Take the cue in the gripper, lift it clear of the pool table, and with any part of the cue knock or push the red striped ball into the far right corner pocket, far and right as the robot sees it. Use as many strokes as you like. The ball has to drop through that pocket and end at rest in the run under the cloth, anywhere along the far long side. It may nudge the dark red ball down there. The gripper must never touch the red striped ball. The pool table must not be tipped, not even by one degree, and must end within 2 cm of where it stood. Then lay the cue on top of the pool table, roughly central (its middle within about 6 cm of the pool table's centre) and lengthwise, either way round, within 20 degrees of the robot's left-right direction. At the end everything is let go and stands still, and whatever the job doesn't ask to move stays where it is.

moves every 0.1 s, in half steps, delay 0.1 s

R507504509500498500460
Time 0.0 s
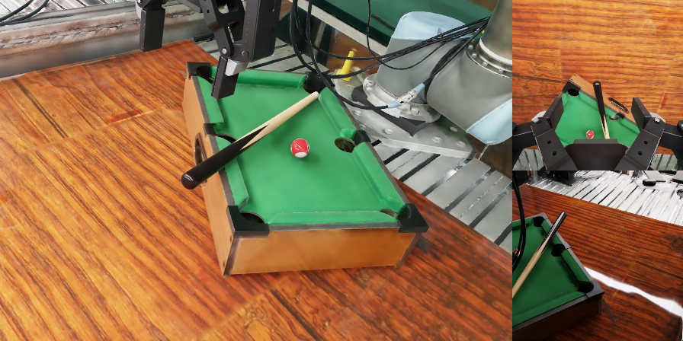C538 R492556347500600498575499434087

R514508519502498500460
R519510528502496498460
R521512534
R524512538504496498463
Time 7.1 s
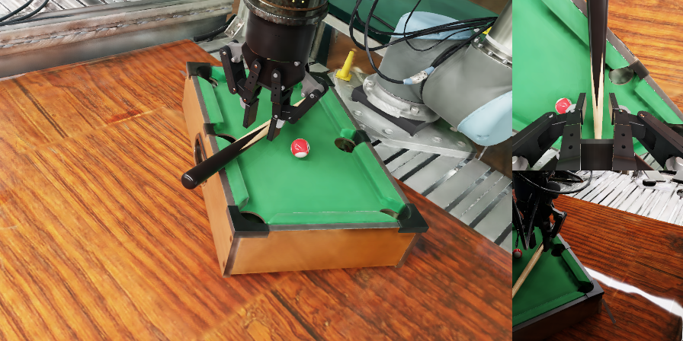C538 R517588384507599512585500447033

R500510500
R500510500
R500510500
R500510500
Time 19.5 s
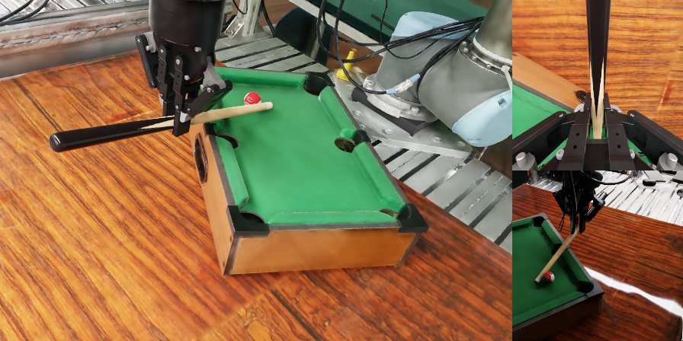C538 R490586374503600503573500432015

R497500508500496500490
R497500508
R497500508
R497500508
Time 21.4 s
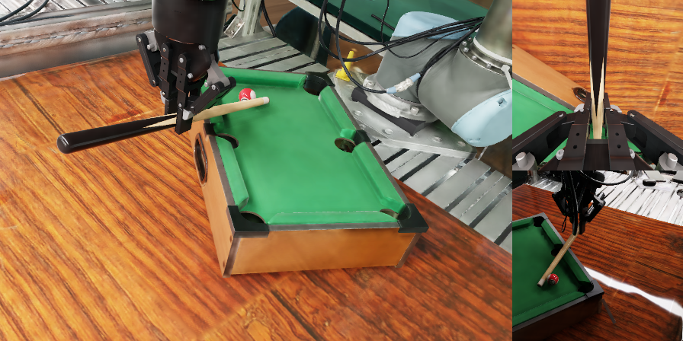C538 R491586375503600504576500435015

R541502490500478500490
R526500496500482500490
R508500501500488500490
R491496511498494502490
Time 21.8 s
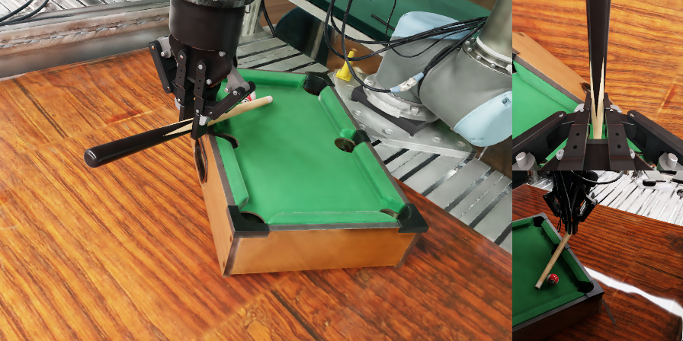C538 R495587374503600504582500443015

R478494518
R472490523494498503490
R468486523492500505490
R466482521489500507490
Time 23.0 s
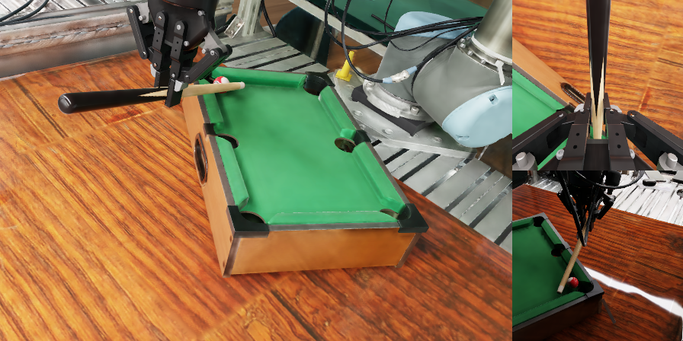C538 R486581381496600494583500445015

R465478515489500507490
R471482513491500507490
R479486508492500505490
R486492505
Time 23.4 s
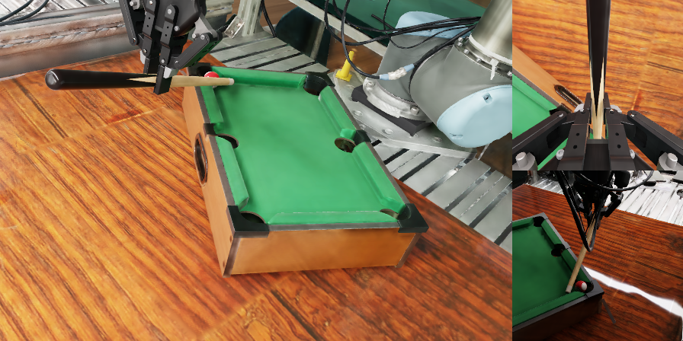C538 R482579382493599490583500445015

R494496503
R496498500
hold
hold
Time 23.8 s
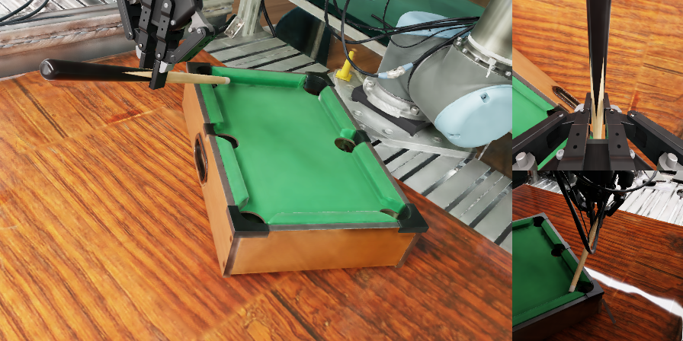C538 R481578383492599488583500445015

hold
hold
hold
hold
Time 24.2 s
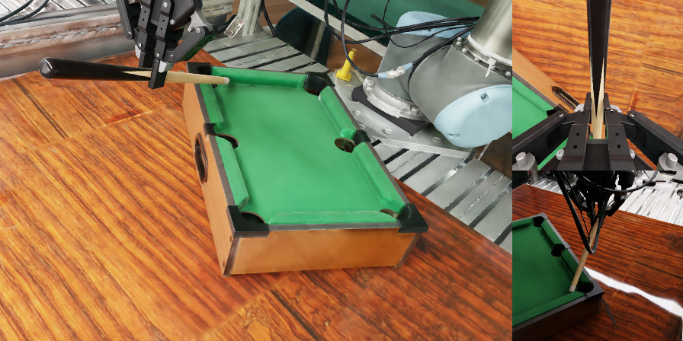C538 R481578383492599488583500445015

hold
hold
hold
hold
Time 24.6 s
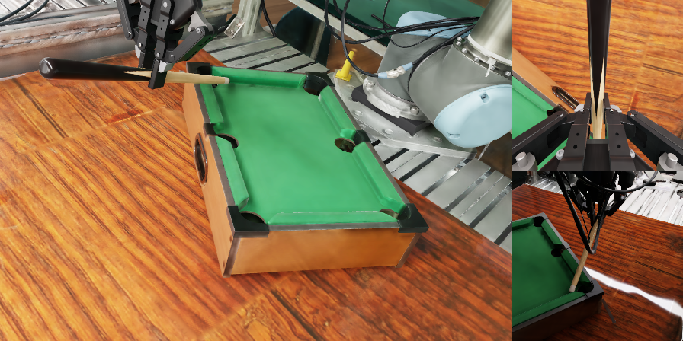C538 R481578383492599488583500445015

hold
hold
hold
hold
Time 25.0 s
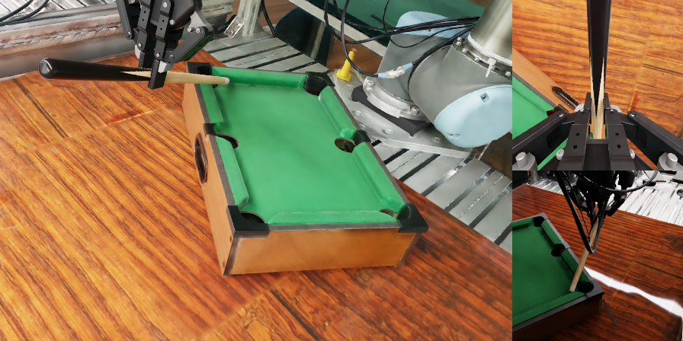C538 R481578383492599488583500445015

hold
hold
hold
hold
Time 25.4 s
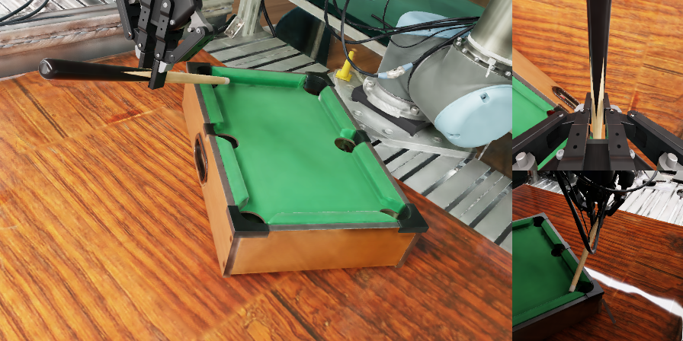C538 R481578383492599488583500445015

hold
R500488500
R500476500
R500464500
R500456500
R500458500
R511468493502492500490
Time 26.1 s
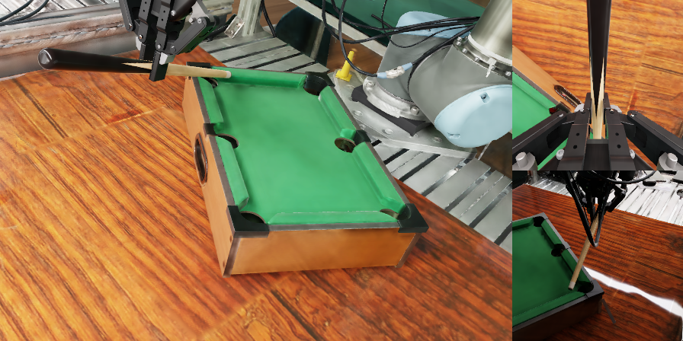C538 R481575383492599488583500445015

R521476488506484497490
R530484481508474497490
R532490481508472497490
R536496480508470497490
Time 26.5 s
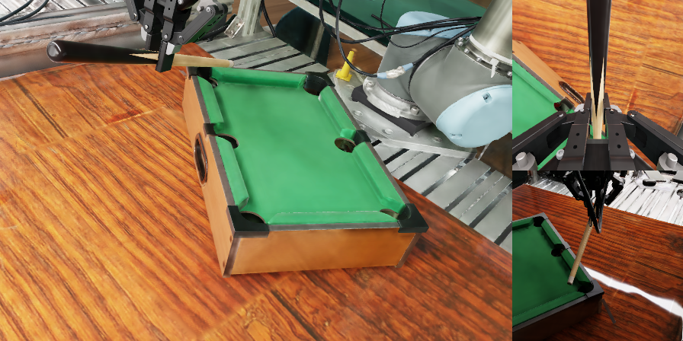C538 R483571381493599489586500449015

R538500480508470495490
R542502480508468495490
R540502482508470495490
R543504484508470497490
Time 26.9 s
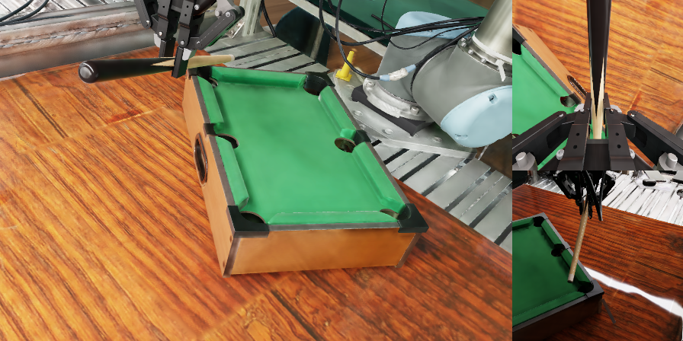C538 R487571379496600492592500460015

R543506486510470497490
R545508488510468497490
R543508488510468497490
R545508490508468499490
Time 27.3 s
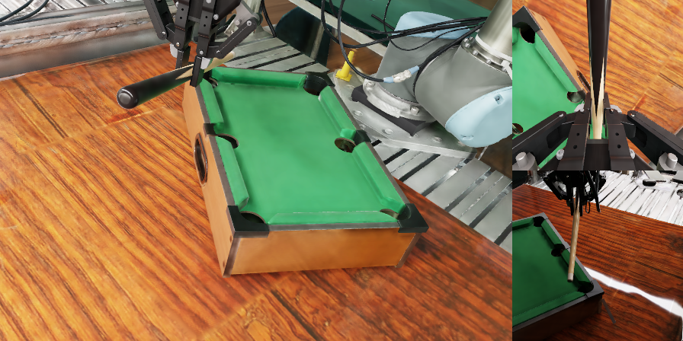C538 R492572377498600495596500471015

R545510492508468499490
R548510493508468499490
R548512495510470499490
R550512497510470499490
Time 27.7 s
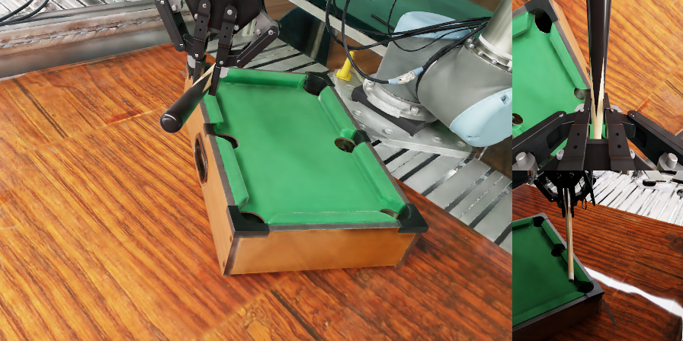C538 R498573376499600499599501485015

R550512499510470499490
R550514501510470499490
R549514503510468499490
R538512502508476499490
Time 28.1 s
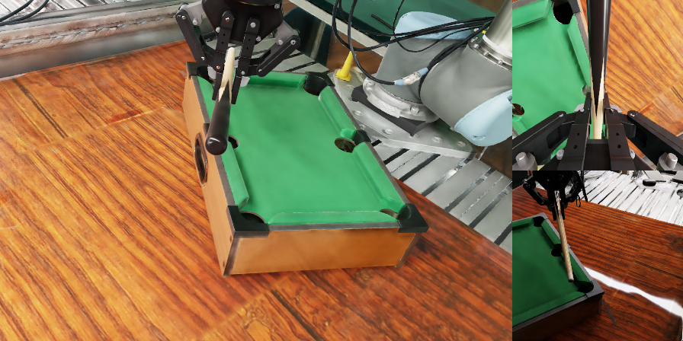C538 R503574376500600503600501498015

R539512504506476499490
R539512506506476501490
R541514508506474501490
R545514508508472501490
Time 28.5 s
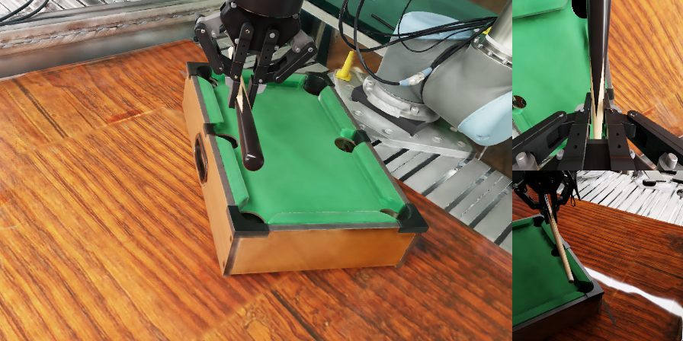C538 R508576376499600506600500508015

R537512506506476501490
R537512508508476501490
R537514510506476501490
R539516512508474501490
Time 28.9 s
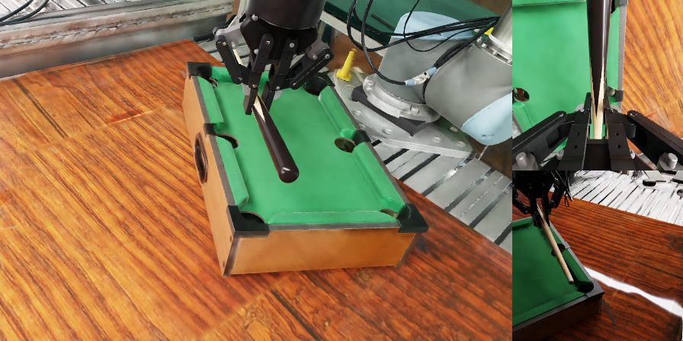C538 R513577377498600509598500519015

R542518514508472501490
R535516513506476501490
R536516515506476503490
R536516517506476503490
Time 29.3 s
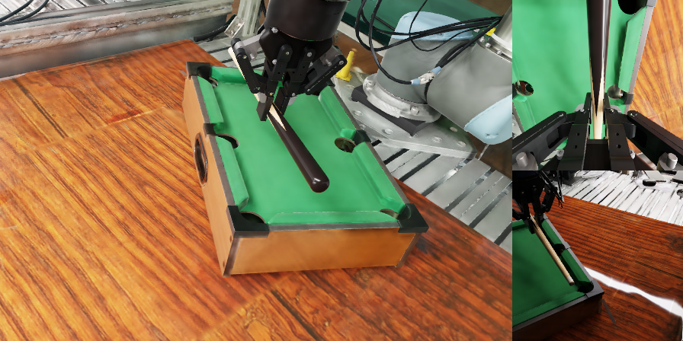C538 R517579378497599511596500528015

R536518519506474503490
R538520518506474503490
R536518517506476503490
R532520517506478503490
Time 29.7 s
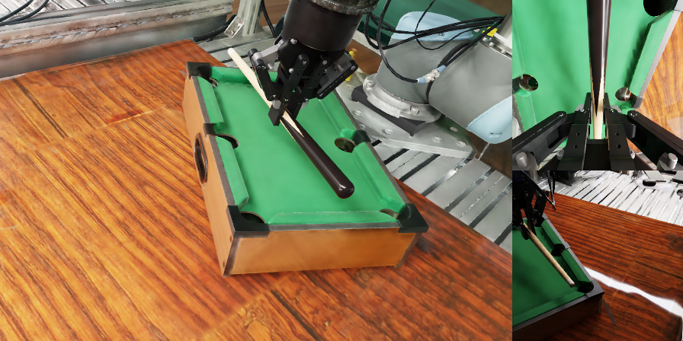C538 R521581380494599513593500538015

R528520515506480503490
R524520516504482502490
R521520514504484502490
R519518514504486502490
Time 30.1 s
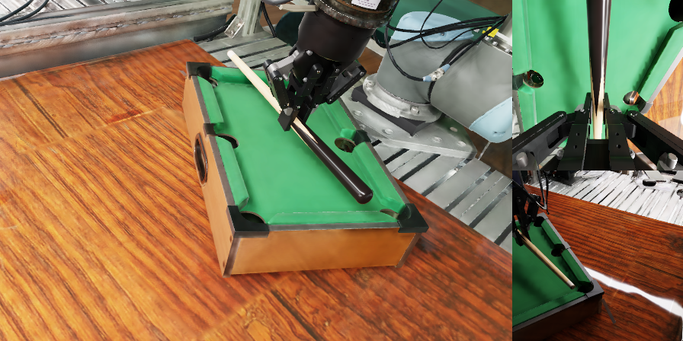C538 R525583382492598515589500546015

R517518512502488502490
R517516512502488502490
R515514511502490502490
R513512509502490502490
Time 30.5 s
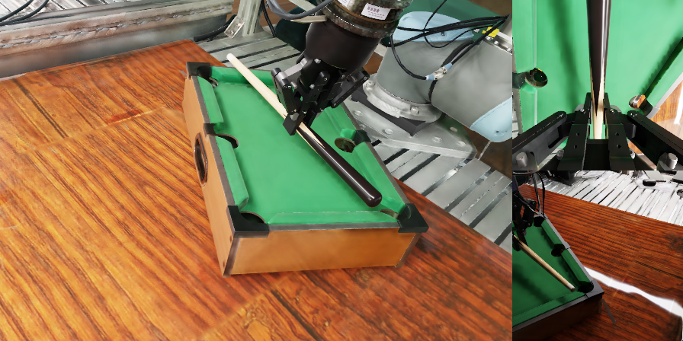C538 R527585384490598516586500551015

R513512509502490502490
R511510507502492502490
R509508505502494502490
R506508503
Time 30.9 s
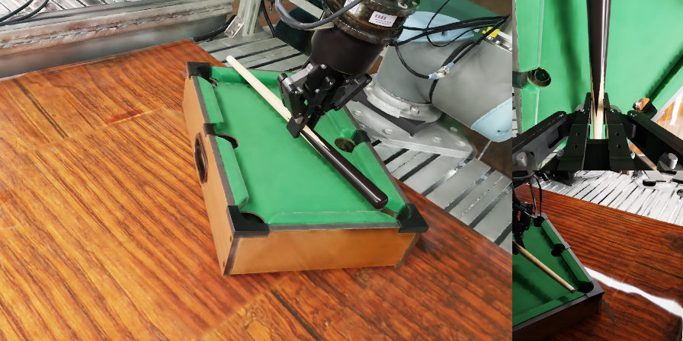C538 R529587385489598517584500554015

R504510504
R502510502
R500510502
R500510500
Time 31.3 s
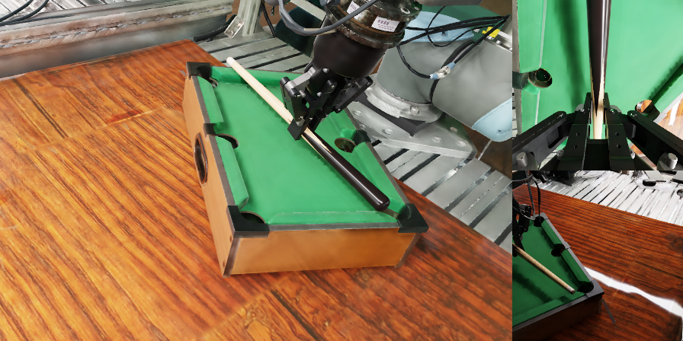C538 R530588385488598517583500555015

R500510500
R500510500
R500510500
R500510500
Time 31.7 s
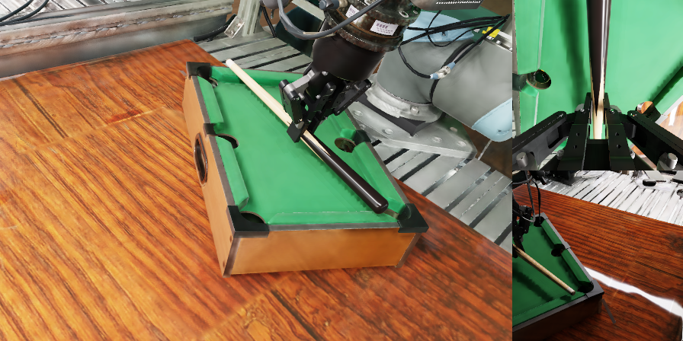C538 R530589385488598517583500555015

R500510500
R500510500
R502510502
R502510502
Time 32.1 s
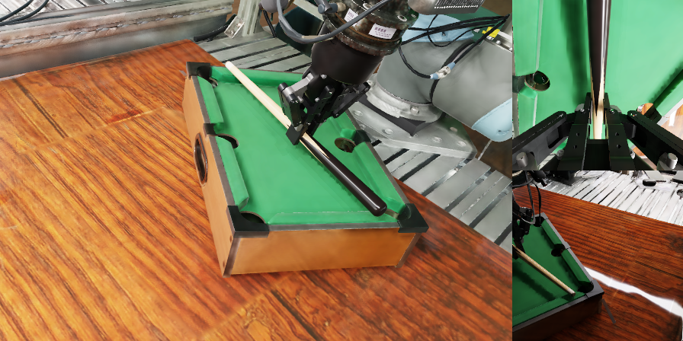C538 R529590385488598517583500555015

R502508502
R500506500
hold
hold
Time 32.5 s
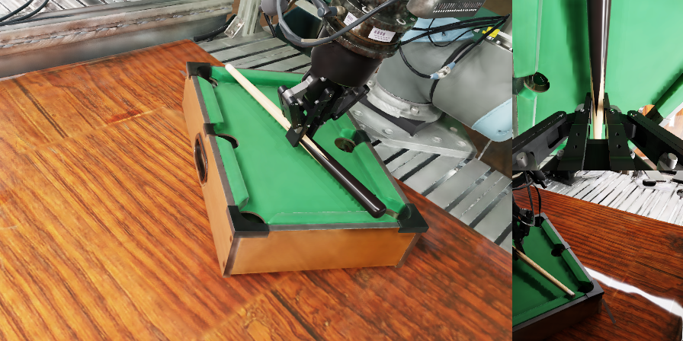C538 R530591386488598517583500555015

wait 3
R500500500500498500526
R500500500500498500526
R500500500500500500526
R500500500500500500526
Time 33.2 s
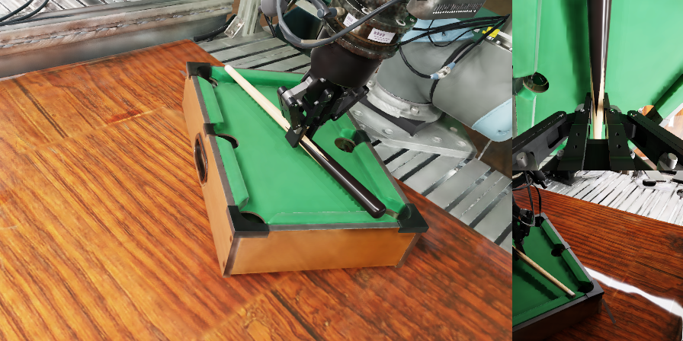C538 R529591385488598517583500556020

R500500500500500500516
hold
hold
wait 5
R500488500500500500517
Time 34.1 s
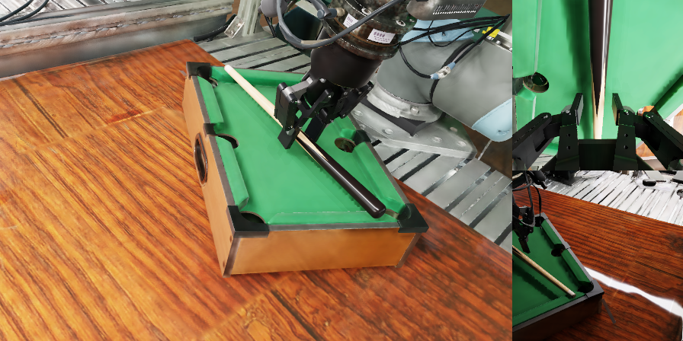C538 R530591385488598517583500556041

R500476500500500500517
R500464500500500500517
R500454500500500500517
R500450500
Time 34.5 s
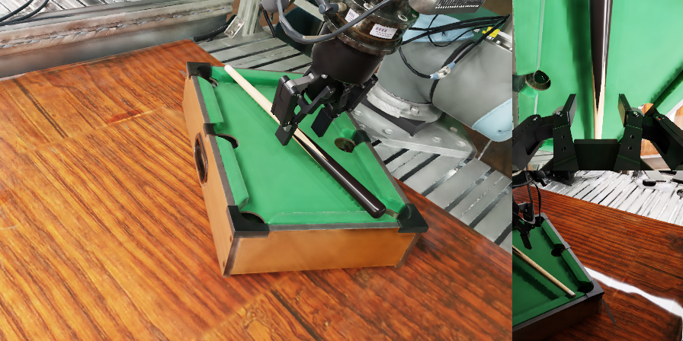C538 R530589386488598517583500556058

R500450500
R500450500500500500528
R500450500500500500528
R500450500498500500528
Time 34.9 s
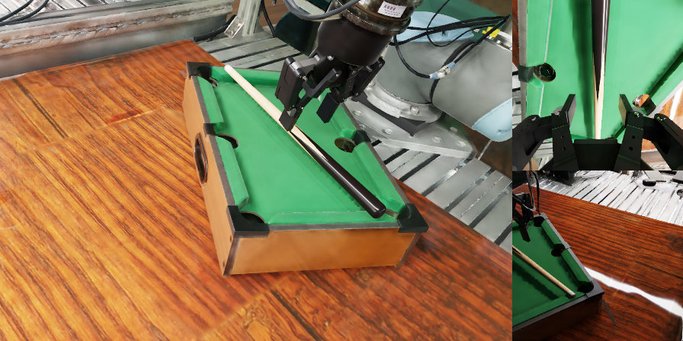C538 R530583386488598518583500556059

R500448500498500500528
R500448500498500500512
R500448500
R500448500
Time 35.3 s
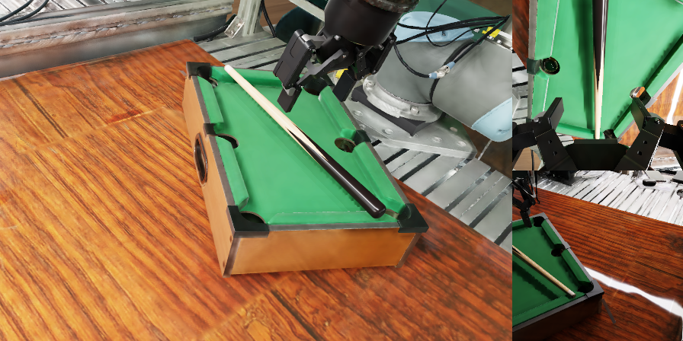C538 R530578386488598517583500556087

R500454500
R500454500
R500454500
R498452500
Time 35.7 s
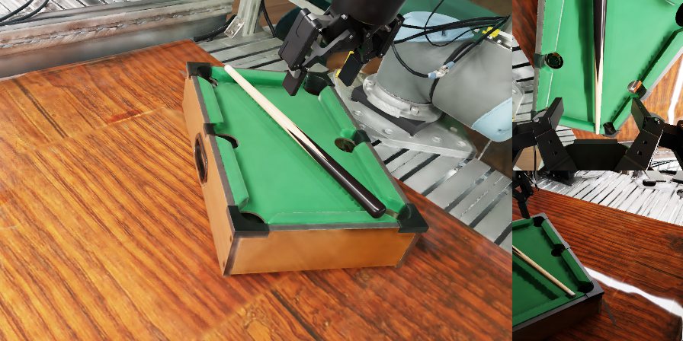C538 R530572386488598517583500556087

R498450500
R498448500
R500460500
R500472500
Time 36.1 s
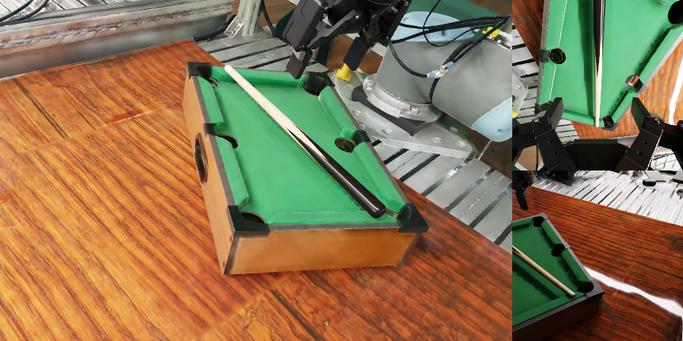C538 R530567386488598517583500556087

R500482500
R500490500
R500494500
hold
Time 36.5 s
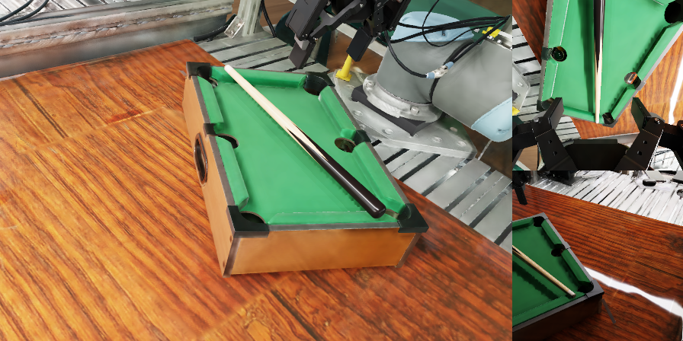C538 R530564386488598517583500556087

hold
hold
hold
hold
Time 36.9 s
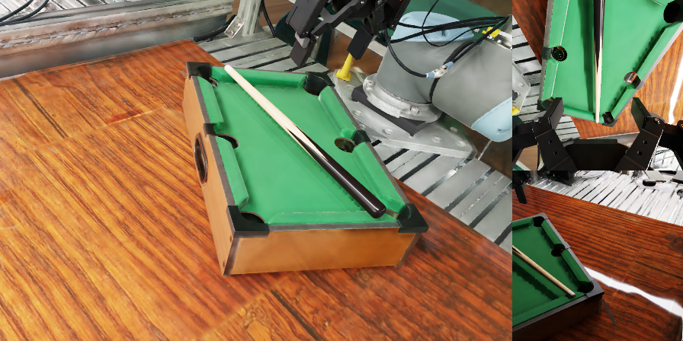C538 R530563386488598517583500556087

hold
hold
hold
hold
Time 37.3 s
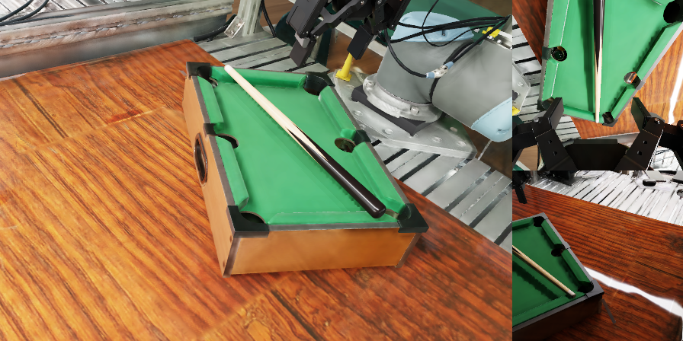C538 R530563386488598517583501556087

hold
hold
hold
hold
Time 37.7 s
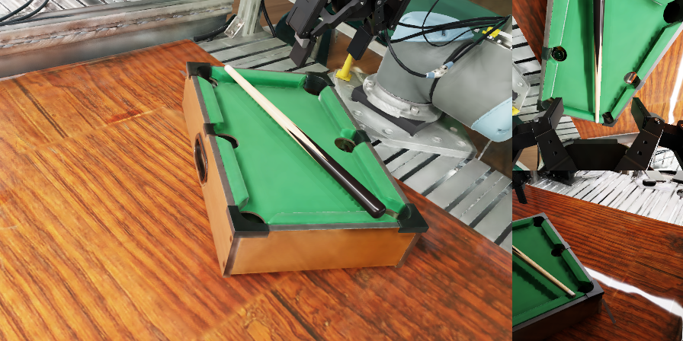C538 R530564386488598517583501556087

hold
hold
hold
hold
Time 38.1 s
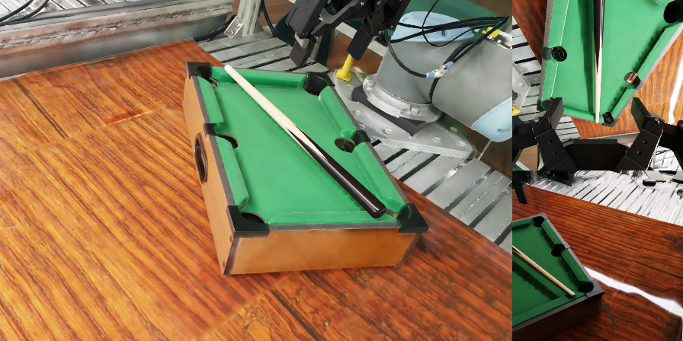C538 R530564386488598517583501556087

done
